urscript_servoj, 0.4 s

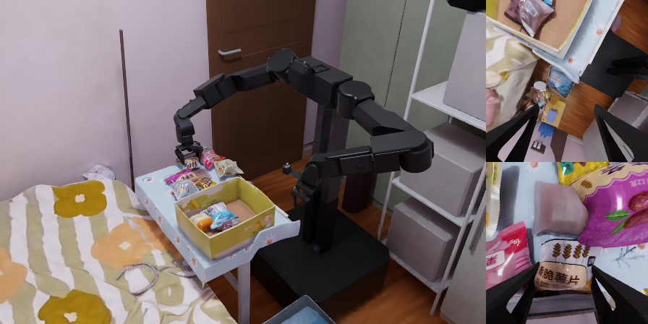R joints -46 49 56 -63 -22 71 26, 432 -346 33, 3 31 -95, 100 -9 0, 73. L joints 85 -76 -105 118 74 -18 -58, 313 297 197, 12 -23 -97, -88 -47 0, 86. Camera 1211 1250 1241, -46 -68 -56, -83 56 0
servoj([-0.8069, 0.8580, 0.9835, -1.0952, -0.3825, 1.2347, 0.4462]) # right
rq_move(69) # right
servoj([1.4835, -1.3313, -1.8292, 2.0542, 1.2913, -0.3167, -1.0077]) # left
rq_move(35) # left

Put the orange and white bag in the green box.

servoj([-0.8511, 0.8799, 1.0213, -1.1079, -0.4562, 1.2435, 0.4826]) # right
rq_move(94) # right
rq_move(31) # left
